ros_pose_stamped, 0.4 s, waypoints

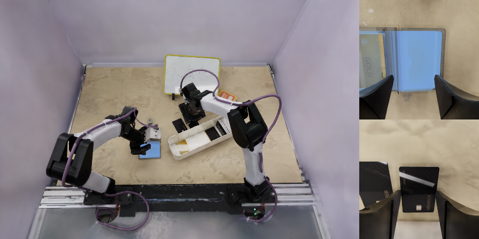R 368 -64 17, 30 15 -94, 40 -91 -2, 54. L 217 166 33, -3 -56 -83, -100 -4 6, 63. Camera -159 13 957, 49 -1 -87, -1 -100 1
right_pose: {position: {x: 0.3681, y: -0.0637, z: 0.0169}, orientation: {x: -0.965, y: -0.202, z: -0.164, w: 0.044}}
right_gripper: {position: 0.0543}
left_pose: {position: {x: 0.2173, y: 0.1657, z: 0.0326}, orientation: {x: 0.696, y: -0.656, z: 0.189, w: 0.221}}
left_gripper: {position: 0.0634}

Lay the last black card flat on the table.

right_pose: {position: {x: 0.3720, y: -0.0603, z: 0.0222}, orientation: {x: -0.963, y: -0.202, z: -0.177, w: 0.039}}
right_gripper: {position: 0.0641}
left_pose: {position: {x: 0.2174, y: 0.1658, z: 0.0326}, orientation: {x: 0.696, y: -0.657, z: 0.190, w: 0.221}}
left_gripper: {position: 0.0638}
